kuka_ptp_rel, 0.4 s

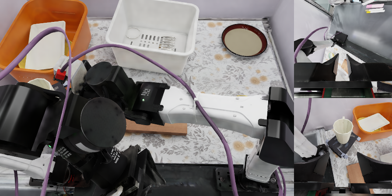R joints 73 103 86 -3 0 0, 157 222 256, 27 90 -34, 96 -29 0, 91. L joints -95 69 93 -63 24 62, -69 4 361, -46 -66 -59, -36 75 -56, 26. Camera -118 8 775, 48 2 -88, 3 -100 -1

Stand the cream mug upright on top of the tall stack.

R: PTP_REL {A1 0.06, A2 -0.09, A3 -0.20, A4 0.09, A5 0.05, A6 0.02}
R: GRIP(92.0)
L: GRIP(26.1)
